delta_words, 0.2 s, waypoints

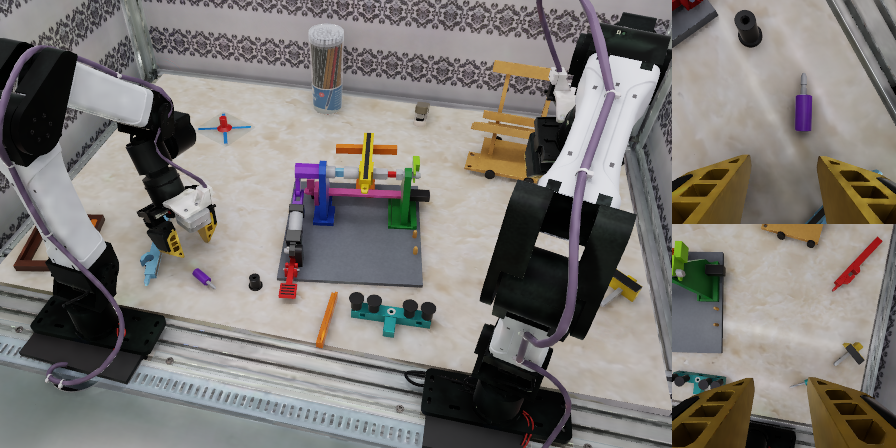R 301 506 615, 2 91 42, 100 0 -5, 37. L -249 711 674, 31 88 -35, -68 -5 -74, 47. Camera 755, 0 70 71, 100 1 0

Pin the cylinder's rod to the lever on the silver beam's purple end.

R right 0 tipaway 0 open 1 L left 4 up 3 near 18 tipnear 5 tipleft 1 open 1
